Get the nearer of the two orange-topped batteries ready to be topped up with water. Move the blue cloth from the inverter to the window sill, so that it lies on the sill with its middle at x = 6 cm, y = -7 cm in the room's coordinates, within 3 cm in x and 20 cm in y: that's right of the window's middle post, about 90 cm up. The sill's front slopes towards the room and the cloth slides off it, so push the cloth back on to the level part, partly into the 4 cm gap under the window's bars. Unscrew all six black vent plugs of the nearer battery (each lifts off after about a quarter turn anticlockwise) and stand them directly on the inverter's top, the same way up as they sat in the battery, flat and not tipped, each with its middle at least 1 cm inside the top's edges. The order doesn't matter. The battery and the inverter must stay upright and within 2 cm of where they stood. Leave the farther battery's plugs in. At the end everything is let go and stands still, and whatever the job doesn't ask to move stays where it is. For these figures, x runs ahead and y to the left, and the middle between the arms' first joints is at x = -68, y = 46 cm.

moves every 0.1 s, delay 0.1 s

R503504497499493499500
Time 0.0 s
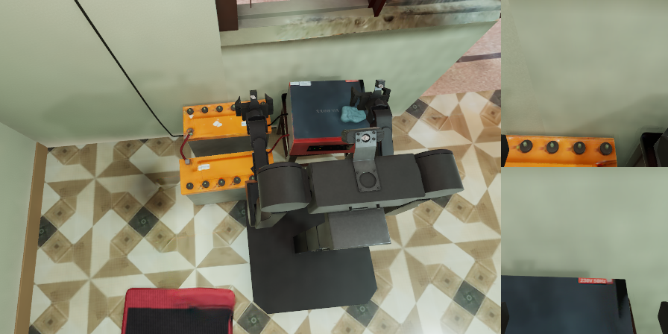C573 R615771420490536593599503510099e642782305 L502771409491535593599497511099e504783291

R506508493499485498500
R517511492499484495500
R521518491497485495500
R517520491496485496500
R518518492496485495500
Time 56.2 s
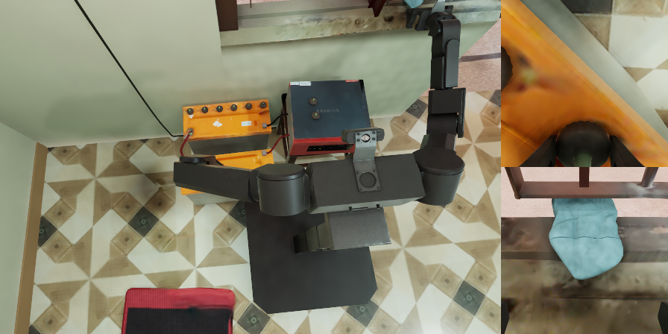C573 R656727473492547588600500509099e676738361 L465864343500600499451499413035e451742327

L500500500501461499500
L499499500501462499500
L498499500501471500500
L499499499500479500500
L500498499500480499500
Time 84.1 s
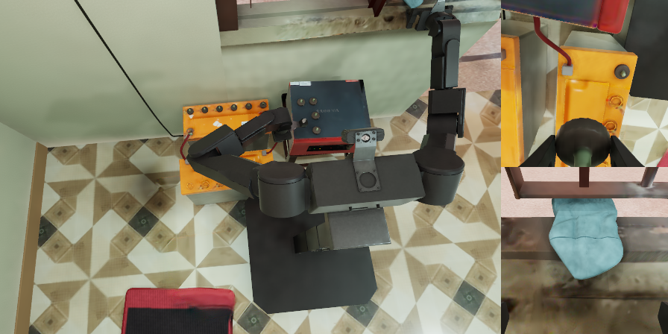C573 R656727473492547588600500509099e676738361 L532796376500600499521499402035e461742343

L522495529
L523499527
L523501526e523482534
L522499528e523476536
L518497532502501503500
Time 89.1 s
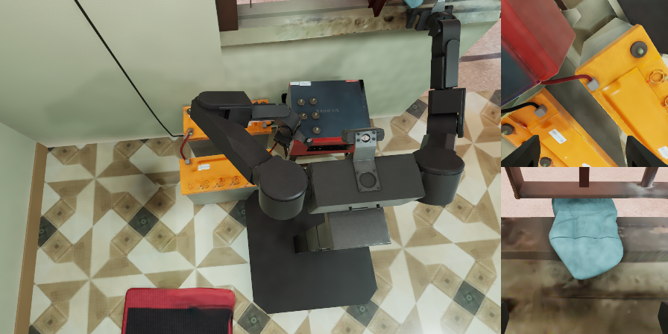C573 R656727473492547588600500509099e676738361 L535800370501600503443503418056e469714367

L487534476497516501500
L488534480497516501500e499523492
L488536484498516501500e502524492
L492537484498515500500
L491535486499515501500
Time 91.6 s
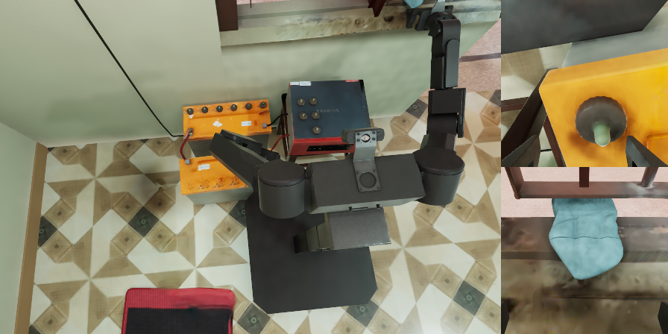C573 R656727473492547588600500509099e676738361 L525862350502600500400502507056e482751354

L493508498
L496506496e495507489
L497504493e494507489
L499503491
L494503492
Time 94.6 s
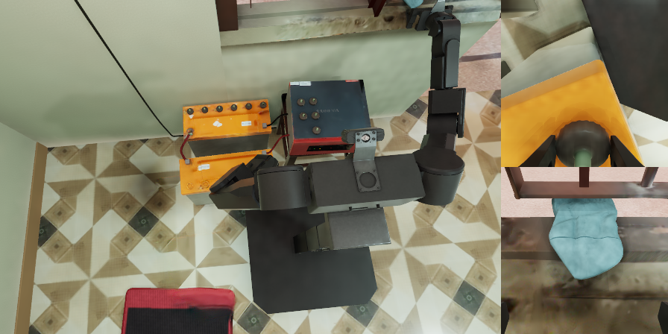C573 R656727473492547588600500509099e676738361 L523863350501600501479501402035e474769313

L500489501499488500500
L500478501499497500500
L506460507
L513447512
L519441520504499497500
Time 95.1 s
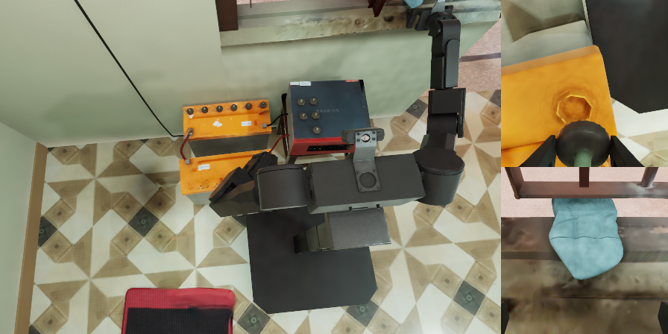C573 R656727473492547588600500509099e676738361 L522850350498600497489497401035e473770307

L520440521504499497500
L521441519504500498500
L523441519503500497500
L527440521504501496500
L524438526505501498500e467456572
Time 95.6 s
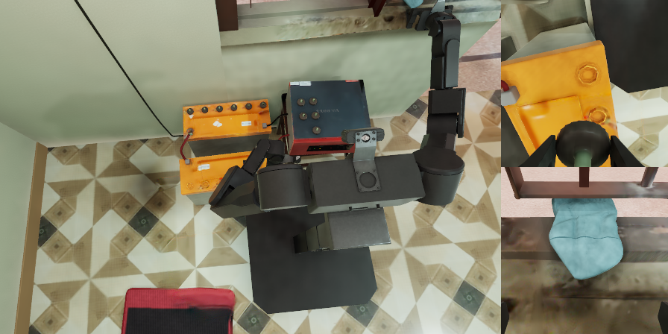C573 R656727473492547588600500509099e676738361 L530822355501600496495496400035e470765312

L517438526505504501500e462435592
L506442526506506504500
L521456522503505501500
L530469520502504499500e514465556
L532481523502504500500
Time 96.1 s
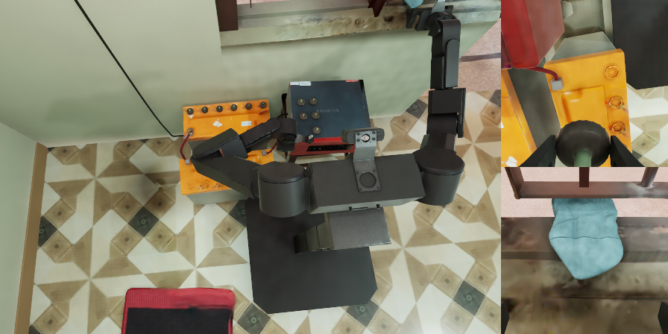C573 R656727473492547588600500509099e676738361 L537799366500600499495499400035e464744343

L532485527502503500500
L533494526e529488536
L530498528e529483536
L526499529
L525501523
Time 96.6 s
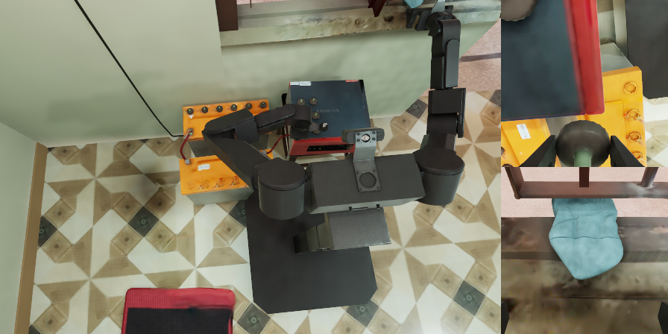C573 R656727473492547588600500509099e676738361 L550796379500600501493501400035e474737359

L521503516e523484524
L516505513e518480523
L508505514502502502500
L509507508
L509507504e513487513
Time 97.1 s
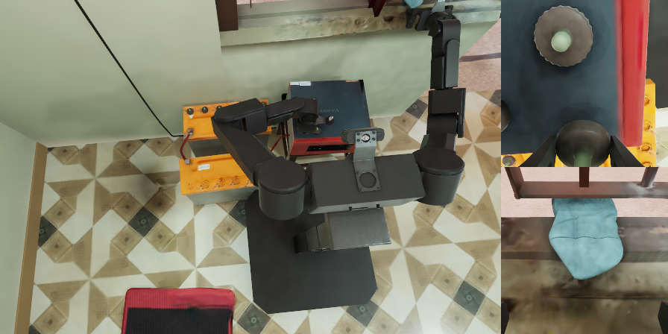C573 R656727473492547588600500509099e676738361 L556799384500600499494500400035e481732367

L510506503e513484515
L505501506502502502500
L507500506
L507503503e510490509
L507505501e511489510
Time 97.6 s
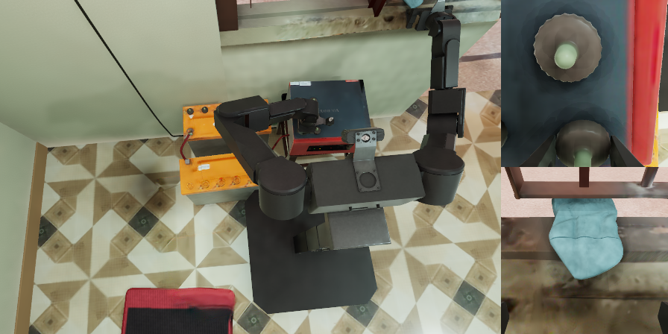C573 R656727473492547588600500509099e676738361 L557804384501600500495500400035e483730370

L504500503501503501500
L505497503
L505497502
L505497502
L505497502
L505497502
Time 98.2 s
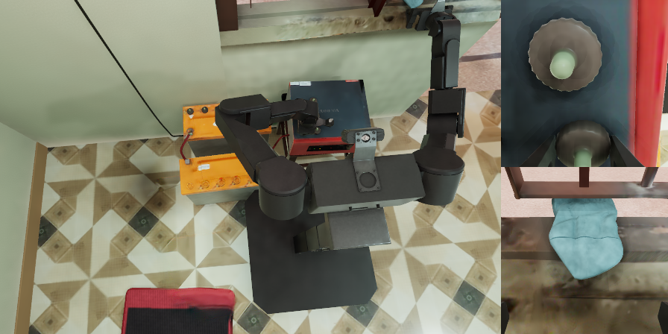C573 R656727473492547588600500509099e676738361 L557804385500600500493500400035e485728371

L505497502
L504497501
L501499501
hold
hold
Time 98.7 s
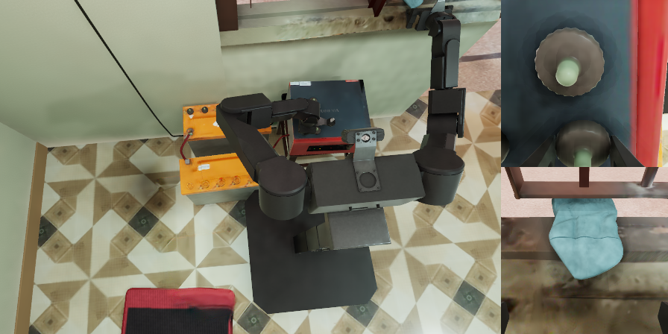C573 R656727473492547588600500509099e676738361 L558804385500600501493501400035e486727372

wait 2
L501499500500500500523
L501499500500500500523
L501498500500500500514
L500497500e502490505
L500488500e501484507
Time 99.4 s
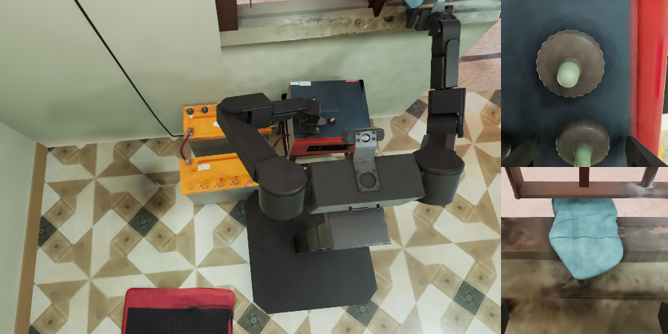C573 R656727473492547588600500509099e676738361 L558803385501600499493499400056e486726373

L499480501
L503468500
L504460501
L508455510e502463511
L510456515e508458514
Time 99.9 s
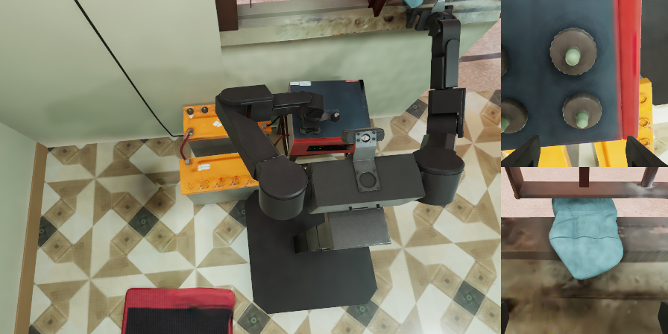C573 R656727473492547588600500509099e676738361 L560788386501600498494498400056e486716376

L507467515503502501500
L509478507
L505491500e506487504
L502496501e504489503
L498498502
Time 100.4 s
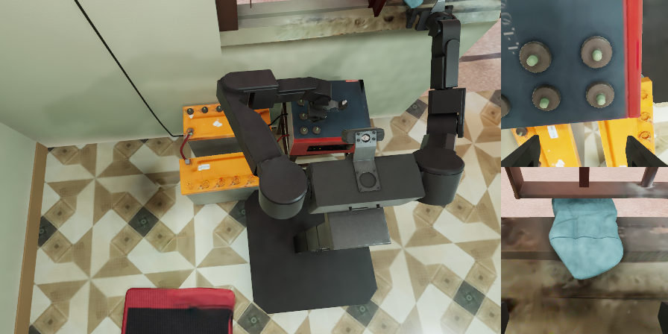C573 R656727473492547588600500509099e676738361 L563777391500600501492501400056e489705379

L500501498
L500502497
L501502497
L500502498
L500501498
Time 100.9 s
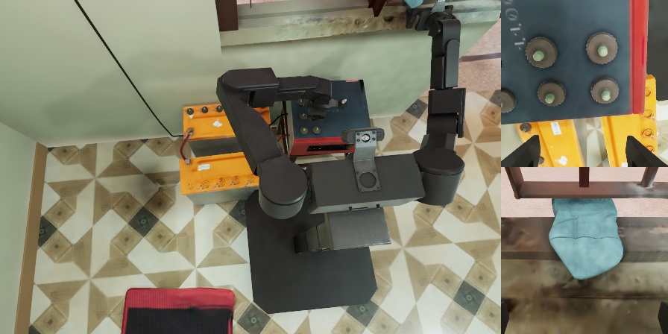C573 R656727473492547588600500509099e676738361 L562777391500600501492501400056e489703380

hold
hold
hold
hold
hold
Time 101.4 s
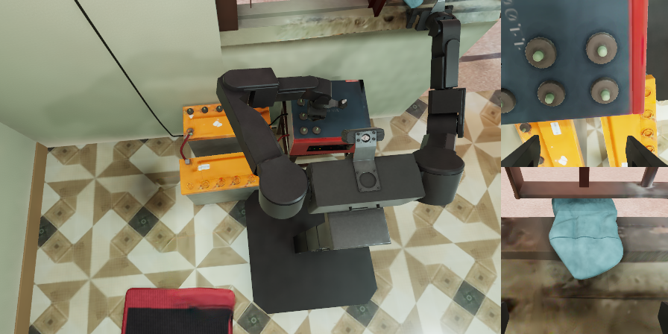C573 R656727473492547588600500509099e676738361 L562777391500600501492501400056e489703380

hold
hold
hold
hold
hold
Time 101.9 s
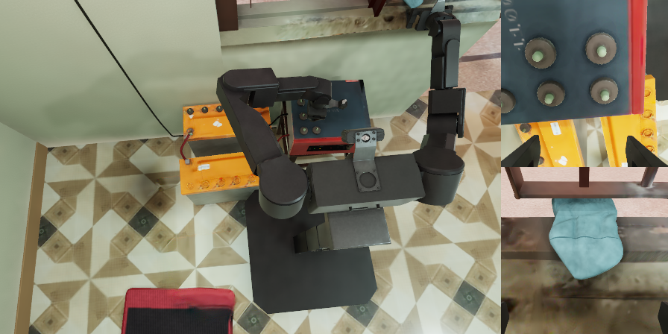C573 R656727473492547588600500509099e676738361 L563777391500600501492501400056e489703380

done
